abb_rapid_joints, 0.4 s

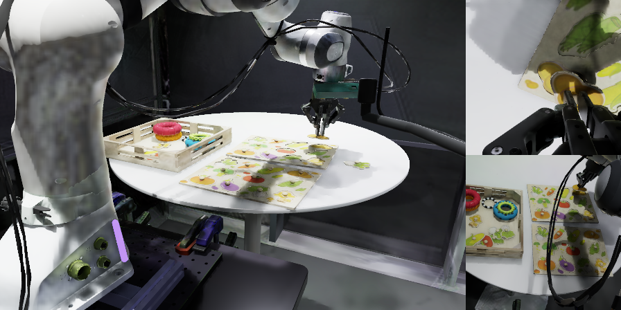R joints -18 62 2 -62 6 129 -46, 781 -204 56, 15 9 -98, -45 89 1, 11. Camera -346 -408 371, 86 38 -33, 40 -92 0
MoveAbsJ [-17.8,62.0,1.8,-61.7,5.6,129.4,-45.9], vmax, fine, tool0;
g_MoveTo 11.4;

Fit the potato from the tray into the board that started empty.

MoveAbsJ [-19.0,67.5,2.6,-55.2,5.4,128.1,-50.1], vmax, fine, tool0;
g_MoveTo 0.4;
